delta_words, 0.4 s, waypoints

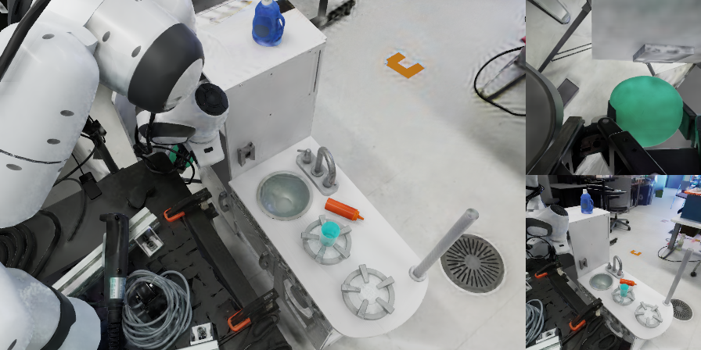R -209 957 639, -33 91 24, 30 -13 94, 57. Camera 1113, 0 86 52, 100 0 0

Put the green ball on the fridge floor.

R left 8 down 22 away 20 tipnear 1 cw 8 close 40
